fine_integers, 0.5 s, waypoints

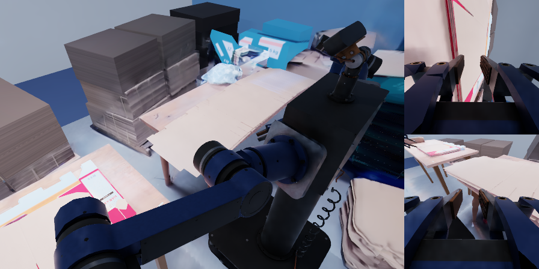R 241 -155 114, 61 61 -50, 71 -70 0, 28. L 354 762 66, 91 -2 -41, 41 -2 91, 28. Camera -173 690 887, 53 -55 -65, -71 -70 0
24102,-15550,11379,-22454,-9389,-12971,2849,35428,76172,6601,15339,14922,9703,2847

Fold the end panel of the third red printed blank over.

24102,-15549,11379,-22445,-9429,-12891,3000,29162,76296,8840,15080,14712,9973,2986
